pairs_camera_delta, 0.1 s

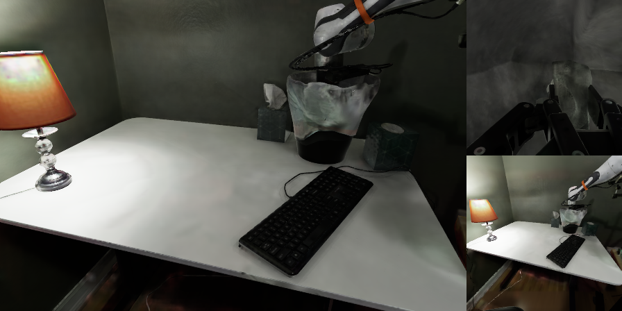R 323 -128 995, 11 91 40, -92 24 -30, 34. Camera 451, 0 -90 -43

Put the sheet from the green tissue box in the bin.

position x=+0 y=+10 z=+6 rotation rx=+0.1 ry=+0.1 rz=+0.1 grip=-34
